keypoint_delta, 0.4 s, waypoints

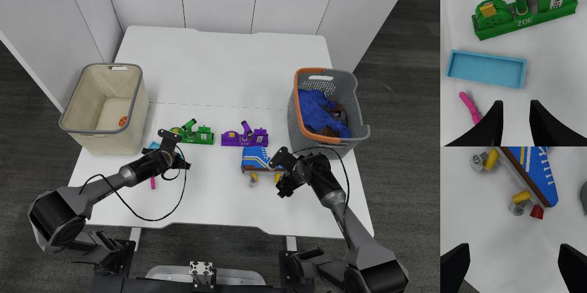R 251 767 333, 3 96 29, 65 -24 72, 82. L -158 808 427, 1 85 53, 94 17 -28, 23. Camera 973, 2 86 51, 100 -2 0

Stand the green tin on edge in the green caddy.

R500501500496500497502498503 L414476410534504472530512488
